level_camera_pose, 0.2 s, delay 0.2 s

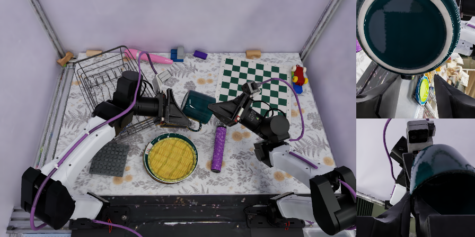R 109 654 423, -83 -33 45, -21 94 28, 6. L 28 684 384, 96 27 6, 28 -90 -34, 42. Camera 979, 1 87 50, 100 -1 0
R527664356417467545479594528006 L507671346596527506528410466042

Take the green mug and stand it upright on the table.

R528661355418464544476592531000 L503670345596528506528410466042
